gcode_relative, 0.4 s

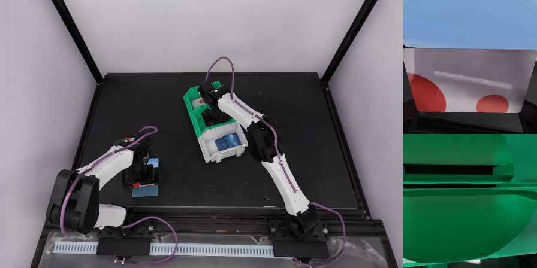R 466 -28 25, 25 -6 -97, 33 -93 14, 71. L 157 258 42, -10 0 -100, 19 -98 -2, 85. Camera -170 11 970, 51 3 -86, 2 -100 -2

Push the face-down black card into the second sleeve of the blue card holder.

T1 G91 G1 X0.0 Y0.0 Z0.0 A0.0 B0.0 C0.0 S71.5
T2 G91 G1 X2.2 Y0.0 Z-2.4 A0.0 B0.0 C0.0 S81.1
